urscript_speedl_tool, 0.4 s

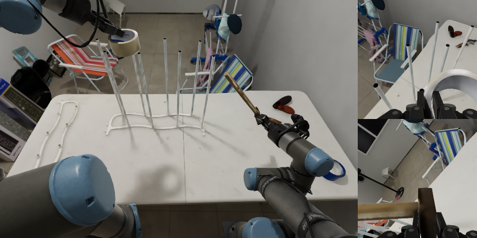R 363 628 506, -19 39 90, 65 73 -18, 23. L -200 303 616, 60 68 42, 58 0 -82, 15. Camera 927, 1 78 62, 100 -1 0

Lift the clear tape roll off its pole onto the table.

speedl(in_tool([0.124, 0.250, 0.016, -0.82, 0.47, -0.23]), a=5) # right
rq_move(255) # right
speedl(in_tool([0.011, 0.161, 0.191, 0.00, 0.00, 0.00]), a=5) # left
rq_move(255) # left
